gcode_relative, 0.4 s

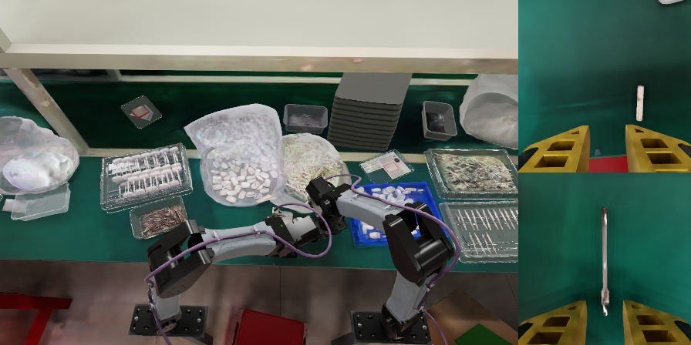R 270 -147 17, 0 0 -100, 32 -95 0, 20. L 212 -1 56, 33 -2 -94, -8 -100 -1, 20. Camera -115 44 965, 54 2 -84, 3 -100 -1

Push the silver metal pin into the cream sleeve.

T1 G91 G1 X-0.6 Y-0.6 Z-5.5 A0.0 B0.0 C0.0 S20.1
T2 G91 G1 X0.0 Y0.0 Z0.0 A0.0 B0.0 C0.0 S19.3
